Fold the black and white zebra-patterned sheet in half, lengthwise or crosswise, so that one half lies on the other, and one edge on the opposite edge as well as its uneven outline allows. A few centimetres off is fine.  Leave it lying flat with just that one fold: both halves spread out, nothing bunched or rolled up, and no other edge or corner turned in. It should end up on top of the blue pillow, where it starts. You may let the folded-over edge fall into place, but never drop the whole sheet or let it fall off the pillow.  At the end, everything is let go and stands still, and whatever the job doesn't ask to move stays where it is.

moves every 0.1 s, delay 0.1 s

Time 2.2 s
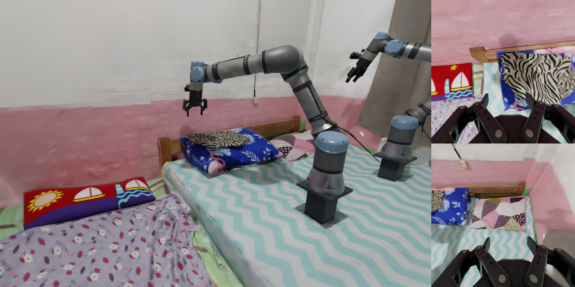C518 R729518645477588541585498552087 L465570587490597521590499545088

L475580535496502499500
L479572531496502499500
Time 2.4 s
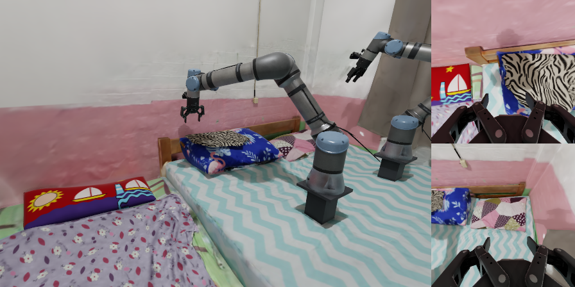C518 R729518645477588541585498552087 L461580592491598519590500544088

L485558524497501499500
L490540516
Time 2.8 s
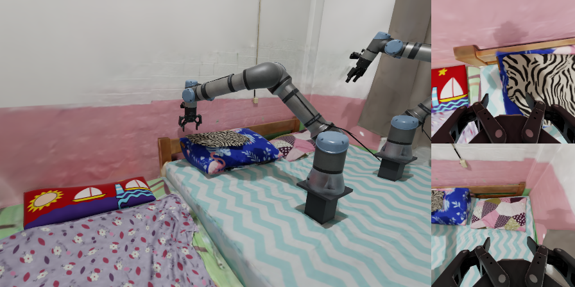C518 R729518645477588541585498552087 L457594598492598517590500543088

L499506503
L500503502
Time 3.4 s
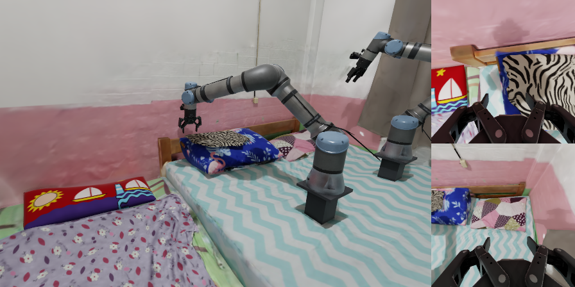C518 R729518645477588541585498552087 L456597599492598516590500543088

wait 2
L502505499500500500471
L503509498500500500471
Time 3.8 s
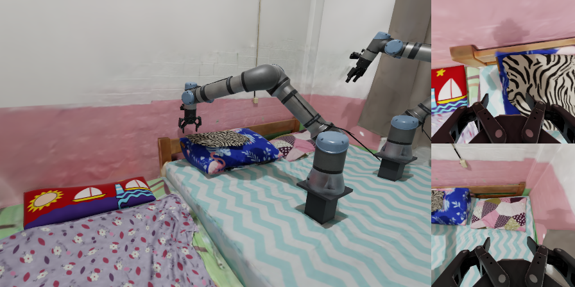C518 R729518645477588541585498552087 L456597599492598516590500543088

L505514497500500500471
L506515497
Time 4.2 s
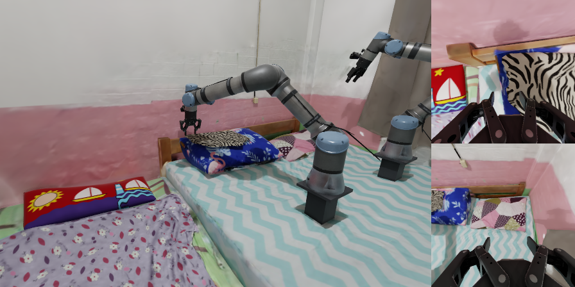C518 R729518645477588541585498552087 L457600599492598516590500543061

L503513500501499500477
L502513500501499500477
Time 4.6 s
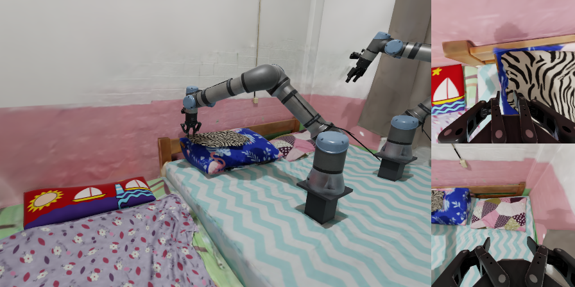C518 R729518645477588541585498552087 L458603599492598517590500544036

L501510500
L501509500
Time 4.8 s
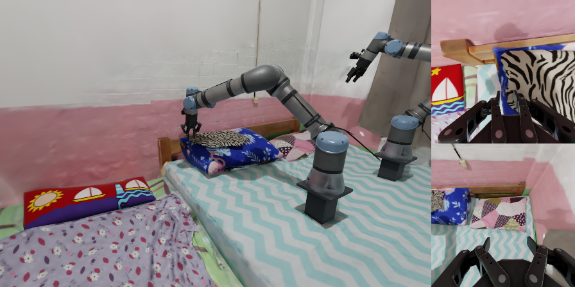C518 R729518645477588541585498552087 L458604599492598517590500544036

L501509500
L501508500
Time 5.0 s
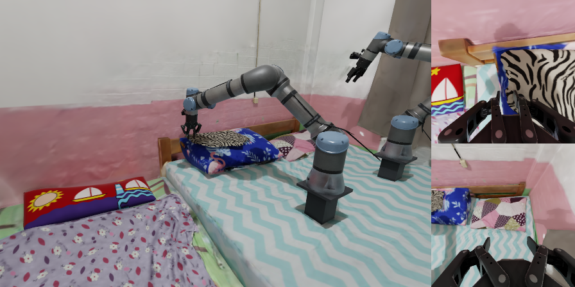C518 R729518645477588541585498552087 L458605599492598517590500544036

L501508500
L500507500
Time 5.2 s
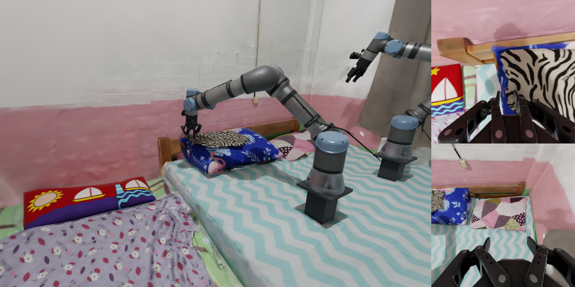C518 R729518645477588541585498552087 L458606599492598517590500543036

L500507500
L500506500
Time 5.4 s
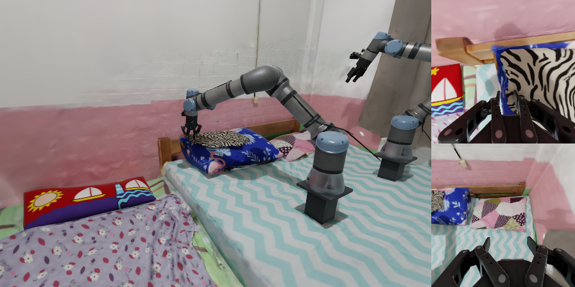C518 R729518645477588541585498552087 L458607599492598517590500543036

L500506500
L500505500
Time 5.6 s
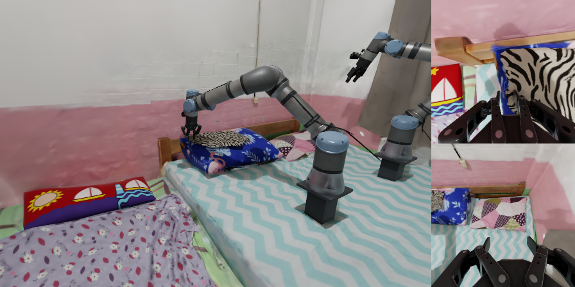C518 R729518645477588541585498552087 L458608599492598517590500543036

L501505500
L501505500
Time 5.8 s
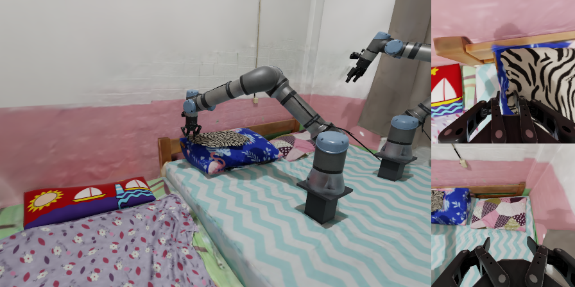C518 R729518645477588541585498552087 L458608599492598517590500543036

L501505501
L501506501
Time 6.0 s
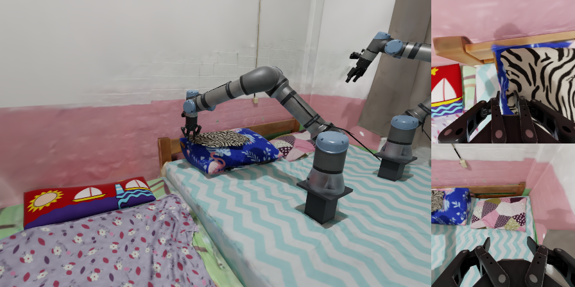C518 R729518645477588541585498552087 L458609599492598517590500543036

L501506501
L501506500
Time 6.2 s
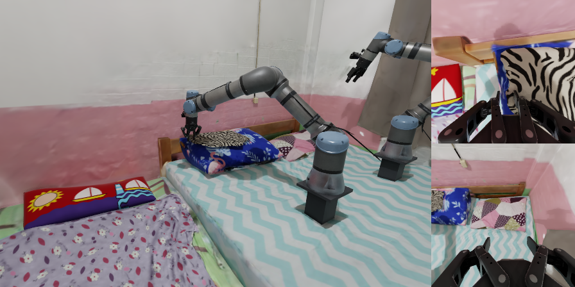C518 R729518645477588541585498552087 L458609599492598517590500543036

L501506500
L501505500
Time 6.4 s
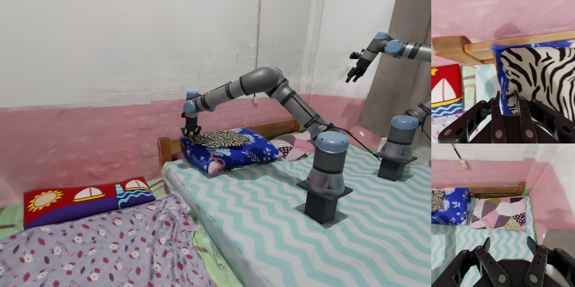C518 R729518645477588541585498552087 L457609599492598517590500543036

L501505500500499499464
L501504500500499499464
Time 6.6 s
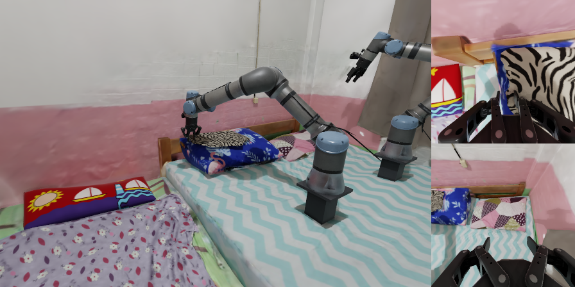C518 R729518645477588541585498552087 L457610600492598517590500543036

L501503500500500499464
L501503500
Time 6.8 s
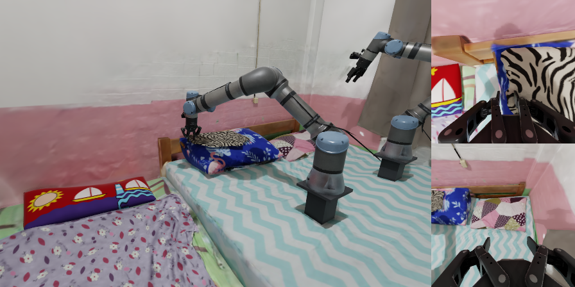C518 R729518645477588541585498552087 L457610600492598517590500544031

L501503499500500500474
L502504499500500499486
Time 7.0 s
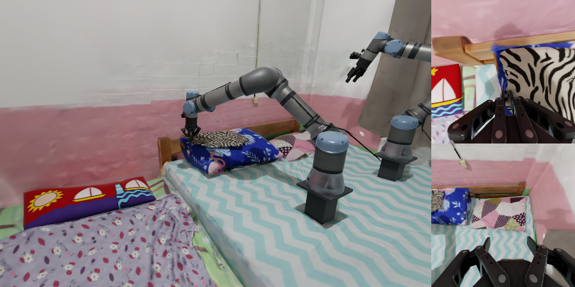C518 R729518645477588541585498552087 L457610600492598517590500544011

L503504499500500499491
L502503499500500499491
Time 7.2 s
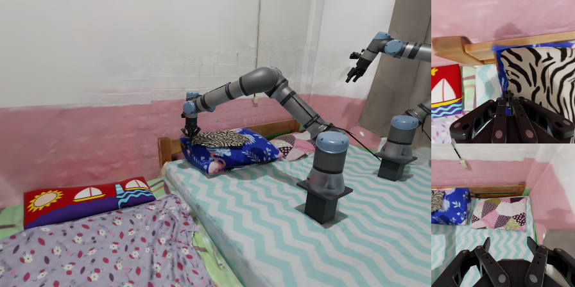C518 R729518645477588541585498552087 L457610600491598517590500544009

L502503499500500499491
L502503499
L502503499
L502503499
L502503499
L502503499
L502503499
L502503499
L502503499
L502503499
L502503499
L502503499
L502503499
L502503499
L502503498
L502503498
L502503498
L502502498
L503496499499500500491
L504490499
L505484499499500501491
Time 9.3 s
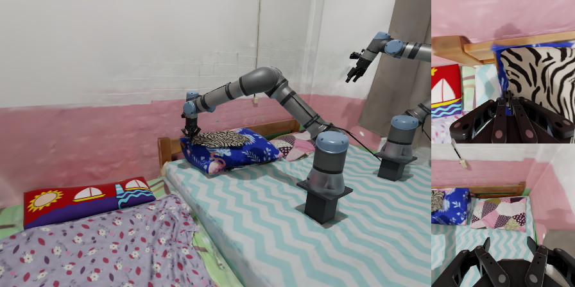C518 R729518645477588541585498552087 L457610600492598517590500544009

L505480499498500502491
L505476500
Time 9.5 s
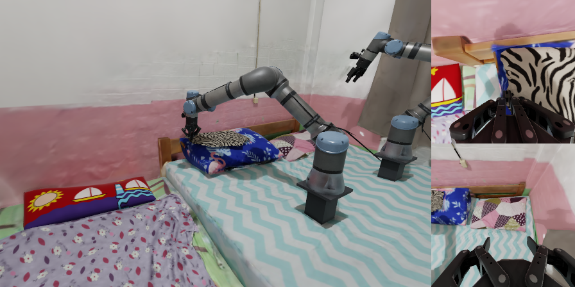C518 R729518645477588541585498552087 L458609600491598516590500544009

L505474500
L505473499499500503492
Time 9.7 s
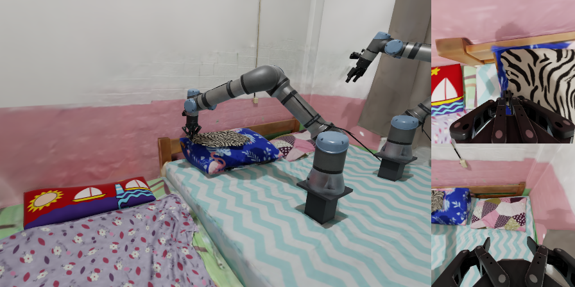C518 R729518645477588541585498552087 L458606600491598516590502544009

L505474499
L506474500499500503492
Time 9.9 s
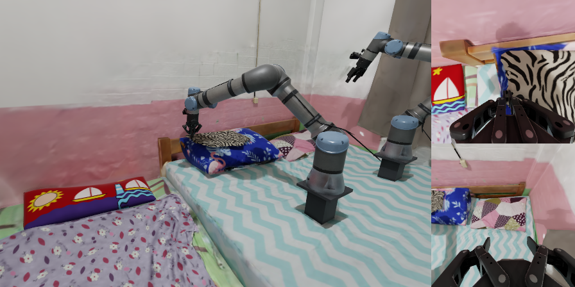C518 R729518645477588541585498552087 L459604600490598515590503544009

L507475501498500503492
L508475501498499503492
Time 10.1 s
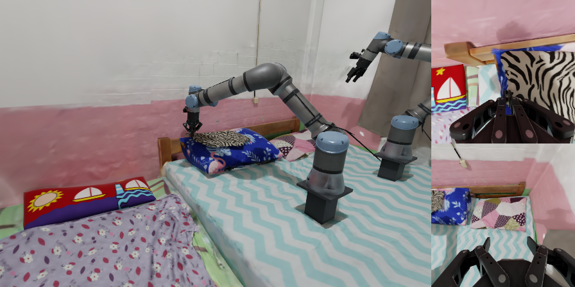C518 R729518645477588541585498552087 L459601600489598515590504544009

L509475502498499504492
L509475502498499504492
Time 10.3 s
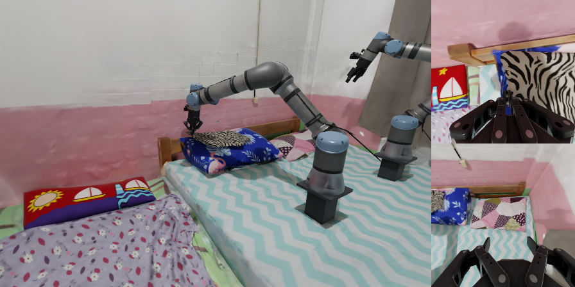C518 R729518645477588541585498552087 L460598600487598514590505544009

L510475502498500504492
L510475502498500504492
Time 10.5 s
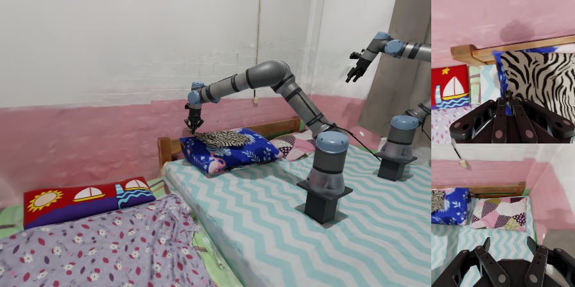C518 R729518645477588541585498552087 L461595600486598513589507544009

L509476502499500504492
L510477502498500504492
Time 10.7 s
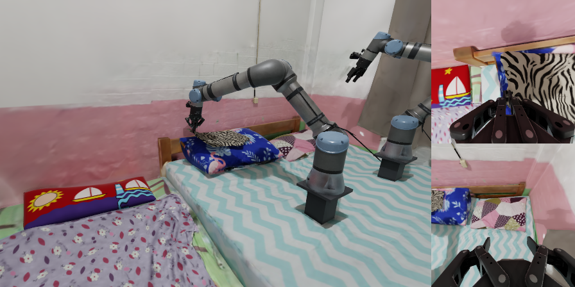C518 R729518645477588541585498552087 L463593600484598512589509544009

L511477502498500504492
L512477503498500505492
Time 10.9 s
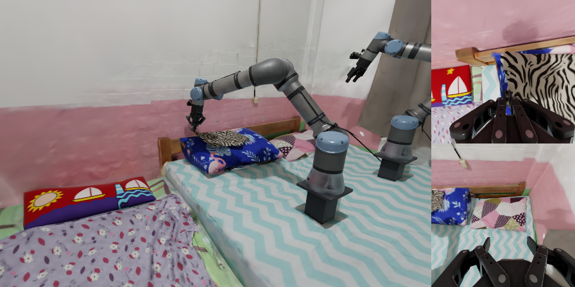C518 R729518645477588541585498552087 L464590601483598512589511544009

L513477504498500505492
L514477504498500505492
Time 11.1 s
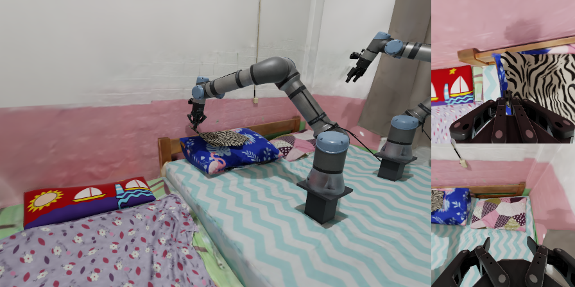C518 R729518645477588541585498552087 L465588601481598511589513544009

L514477504498499505492
L514477504498499505492
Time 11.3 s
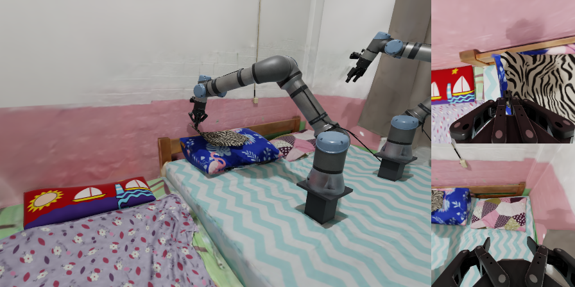C518 R729518645477588541585498552087 L467585602479597510589515544009

L513478504498499505492
L514479504498500506492
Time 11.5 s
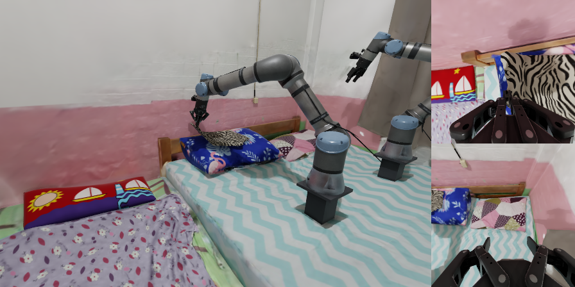C518 R729518645477588541585498552087 L468583602477597509588517544009

L515480505498500506492
L516481505498500506492
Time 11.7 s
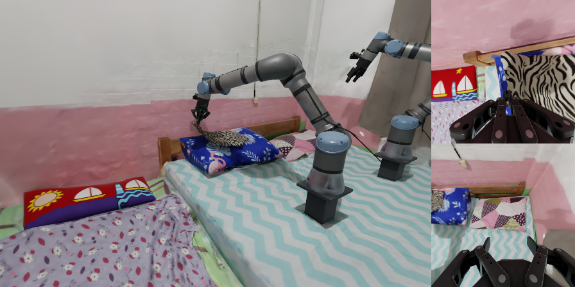C518 R729518645477588541585498552087 L470581603475596508588519544009

L517481506497500506492
L517481506497500506492
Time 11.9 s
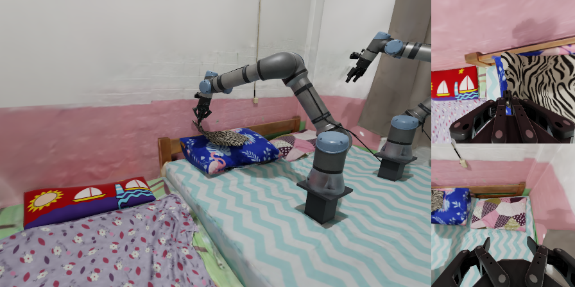C518 R729518645477588541585498552087 L472579603472596507587522544009

L518481506497500506492
L518481506497500506492
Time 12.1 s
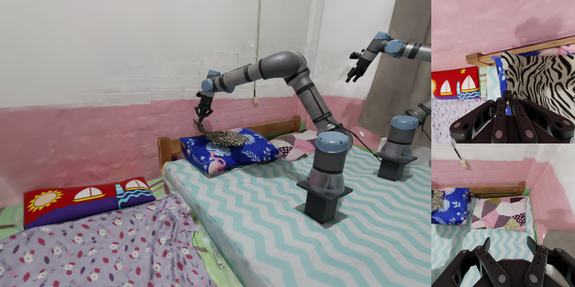C518 R729518645477588541585498552087 L474577604470595505587525543009

L517483506498499506492
L517484506498499506492
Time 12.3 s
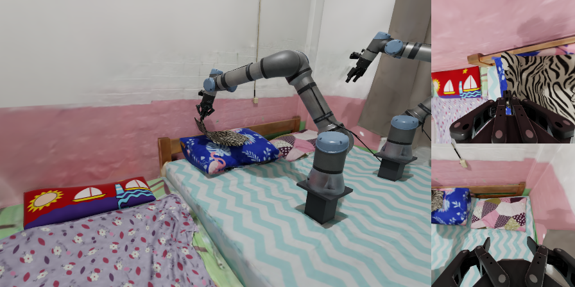C518 R729518645477588541585498552087 L476575605468595504586527543009

L518485507498499506492
L519485507498500506492
